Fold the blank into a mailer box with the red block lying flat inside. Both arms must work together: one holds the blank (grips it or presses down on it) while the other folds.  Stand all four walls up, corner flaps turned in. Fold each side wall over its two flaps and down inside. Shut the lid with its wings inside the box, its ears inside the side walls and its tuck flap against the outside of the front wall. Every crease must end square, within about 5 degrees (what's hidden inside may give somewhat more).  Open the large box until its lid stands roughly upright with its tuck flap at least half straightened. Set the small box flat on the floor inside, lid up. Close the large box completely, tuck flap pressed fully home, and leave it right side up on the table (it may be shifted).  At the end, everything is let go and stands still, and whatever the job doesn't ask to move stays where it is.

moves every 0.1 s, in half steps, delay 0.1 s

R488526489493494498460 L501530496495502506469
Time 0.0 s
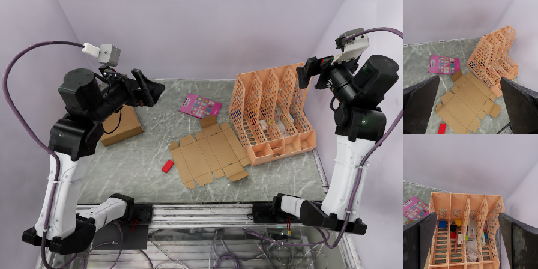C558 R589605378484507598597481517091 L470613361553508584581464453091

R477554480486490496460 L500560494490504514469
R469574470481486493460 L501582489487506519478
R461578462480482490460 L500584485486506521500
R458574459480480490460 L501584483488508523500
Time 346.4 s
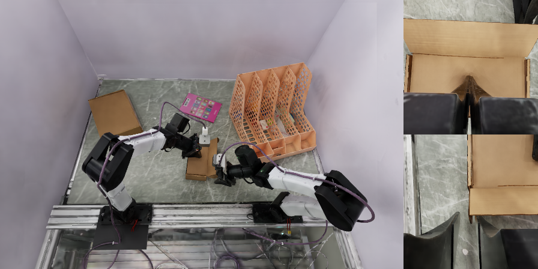C558 R523723330418556508509500600022 L510717353579560493493497400000

R500500500500500500490
hold
hold
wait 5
R504498501500500500540
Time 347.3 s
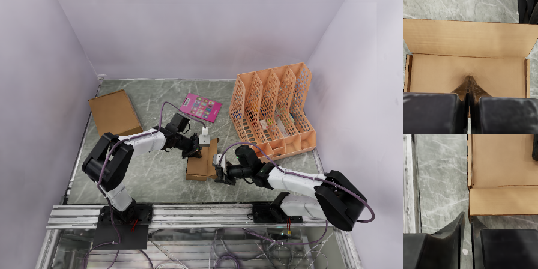C558 R523723330418556508509500600010 L510717353579560493493497400000

R510494499500500500540
R521486500500500500535
R531478499503500501508
R538466507503500501505
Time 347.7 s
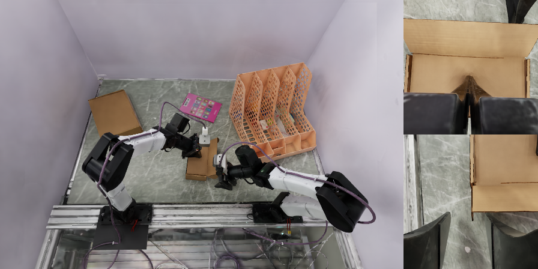C558 R523723329418557507509502600051 L510717353579560493493497400000

R543462510
R533450531502496499500
R526440548501494502500
R509442560499492504500
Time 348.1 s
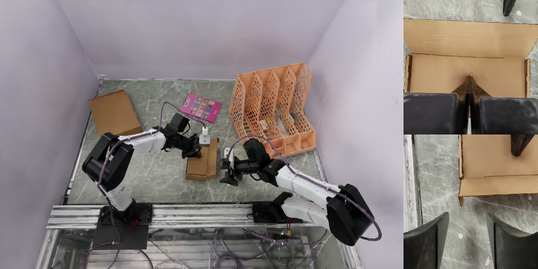C558 R529714334417555511513500599056 L510717353579560493493497400000

R497454564497490505500
R490470554497490505500
R479484553499490509500
R468492556502492512500
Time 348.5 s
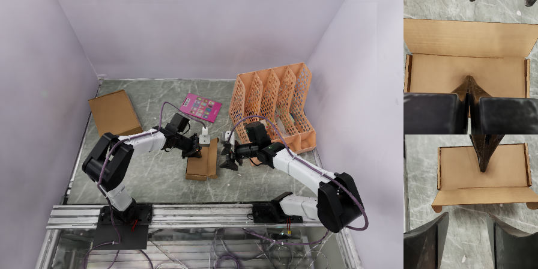C558 R528707345416553510512501599056 L510717353579560493493497400000

R468510546503494510500
R470518537507496508500
R480524523509498508500
R486528515509498508500
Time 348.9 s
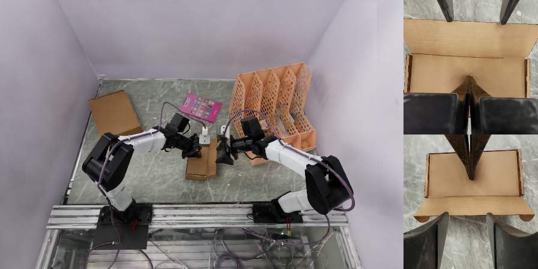C558 R524709352415552507510503599056 L510717353579560492493496400000

R497536505506500505500
R507540496
R512538492
R513534494
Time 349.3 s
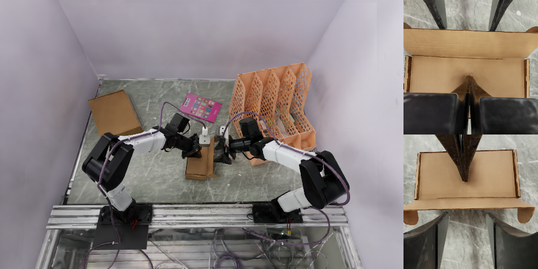C558 R523713354414550508510500600056 L510717353579560492493496400000

R510530493
R510528493
R509526495
R509528495
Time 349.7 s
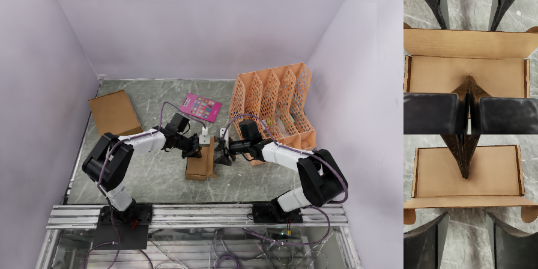C558 R523715354414550508510500600056 L510717353579560492493496400000

R509530495
R508528493
R506526494
R506524494
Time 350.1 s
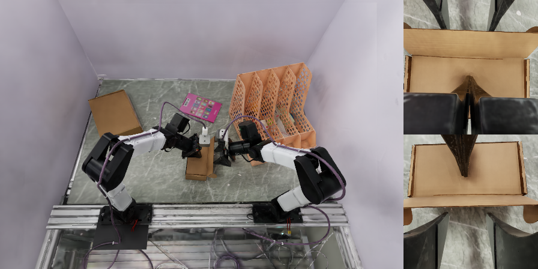C558 R523717354414550508510501600056 L510717353579560492493496400000

R506522494
R508520493
R508516491
R510516491
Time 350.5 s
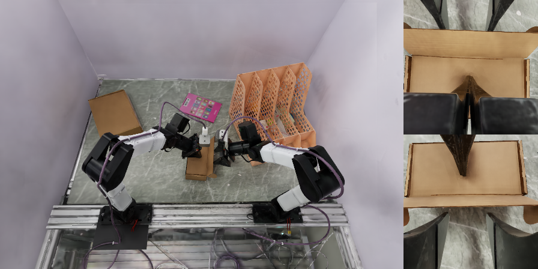C558 R523718354413549508510500600056 L510717353579560492493496400000

R509516489
R509516489
R508514491
R506506498
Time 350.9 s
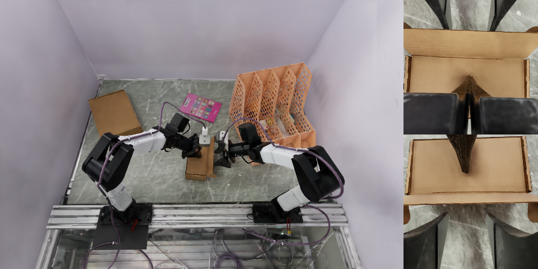C558 R523720353413549508510501600056 L510717353579560492493496400000

hold
hold
hold
hold
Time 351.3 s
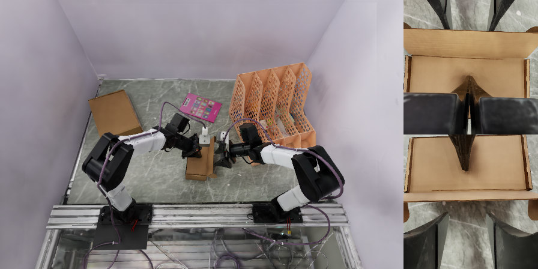C558 R524720353413549508510500600056 L510717353579560492493496400000

hold
R504478499
R508456498
R510428497
R505400503
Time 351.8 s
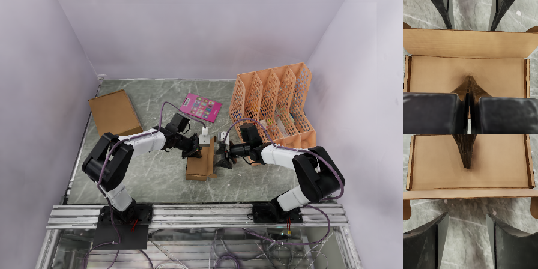C558 R525720352414550507509502600056 L510717353579560492493496400000

R495392506
R494402500
R489436493493498498500
R486460490493498498500
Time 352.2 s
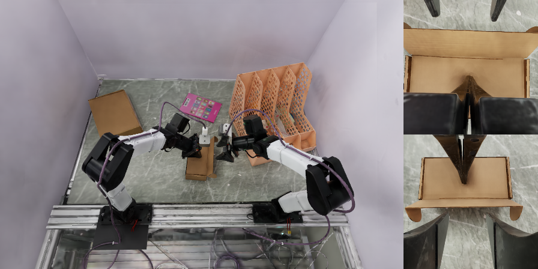C558 R524706355413548509509498600056 L510717353579560492493496400000

R484472490493500498500
R485478492
R482480497
R482482504
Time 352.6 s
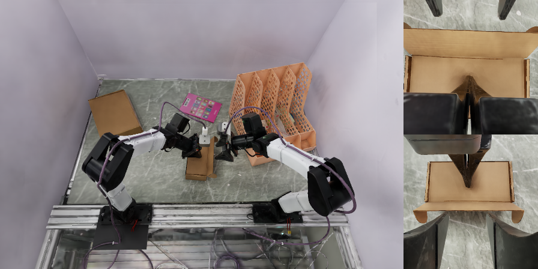C558 R523704353413548507508500600056 L510717353579560492493496400000

R478488505
R478490509
R481488514
R486484515504506499500
